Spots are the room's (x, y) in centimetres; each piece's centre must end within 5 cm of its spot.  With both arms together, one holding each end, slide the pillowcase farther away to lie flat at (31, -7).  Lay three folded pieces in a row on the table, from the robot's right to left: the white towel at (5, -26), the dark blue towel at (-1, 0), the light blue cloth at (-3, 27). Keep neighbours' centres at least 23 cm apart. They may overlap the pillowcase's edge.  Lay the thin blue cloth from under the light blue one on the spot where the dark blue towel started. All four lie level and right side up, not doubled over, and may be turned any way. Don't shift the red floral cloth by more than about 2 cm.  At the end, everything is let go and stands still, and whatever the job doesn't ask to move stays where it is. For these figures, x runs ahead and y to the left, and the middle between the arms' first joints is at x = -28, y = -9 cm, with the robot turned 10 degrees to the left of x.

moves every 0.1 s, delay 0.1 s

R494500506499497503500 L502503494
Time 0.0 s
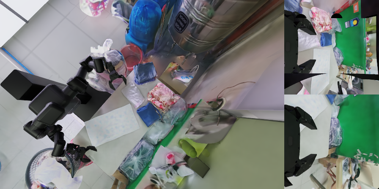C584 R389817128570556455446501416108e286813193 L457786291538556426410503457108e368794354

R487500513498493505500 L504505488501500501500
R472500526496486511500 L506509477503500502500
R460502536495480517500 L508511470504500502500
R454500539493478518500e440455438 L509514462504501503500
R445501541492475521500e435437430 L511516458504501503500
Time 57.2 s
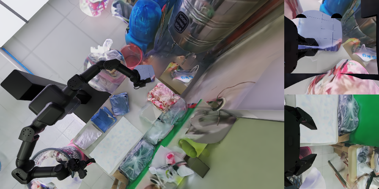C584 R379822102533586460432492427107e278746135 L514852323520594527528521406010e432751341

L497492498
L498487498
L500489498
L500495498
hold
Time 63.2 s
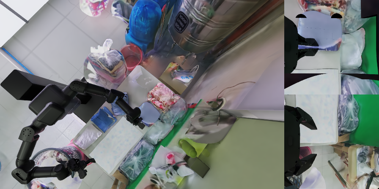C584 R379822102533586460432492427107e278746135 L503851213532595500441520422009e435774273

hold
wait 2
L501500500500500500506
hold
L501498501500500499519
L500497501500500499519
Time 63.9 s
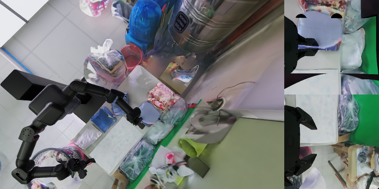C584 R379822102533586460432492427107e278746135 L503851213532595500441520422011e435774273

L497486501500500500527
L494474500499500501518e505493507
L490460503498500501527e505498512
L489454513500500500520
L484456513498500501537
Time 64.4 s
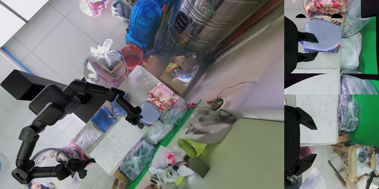C584 R379822102533586460432492427107e278746135 L502841216533594502442522422041e437774276

L484461516498500501529
L483463521501501500540
L482463524503502499530e518458557
L487476517503502498526
L491485508501501499514
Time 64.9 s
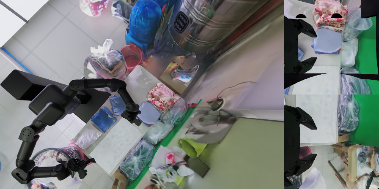C584 R379822102533586460432492427107e278746135 L494819226532595500442520421096e443764297

L493494501500501501506
L497497500
L497500498
L498500498
L498500498
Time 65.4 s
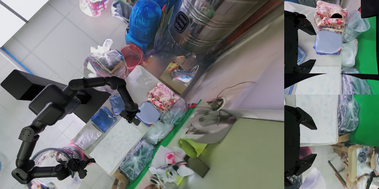C584 R379822102533586460432492427107e278746135 L492816227533594501442521422107e444761301

L498500498
L498500498
L498500499
hold
hold
hold
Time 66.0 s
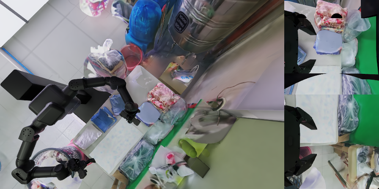C584 R379822102533586460432492427107e278746135 L492816227532595501441520422107e444760301

hold
hold
hold
hold
hold
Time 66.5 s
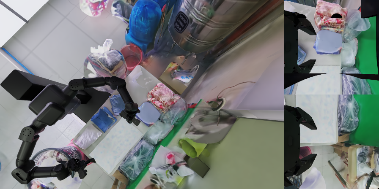C584 R379822102533586460432492427107e278746135 L492816227532595500441520422107e444760301

hold
hold
hold
hold
hold
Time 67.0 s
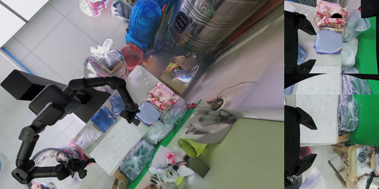C584 R379822102533586460432492427107e278746135 L492816227532595500441520422107e444760301

done
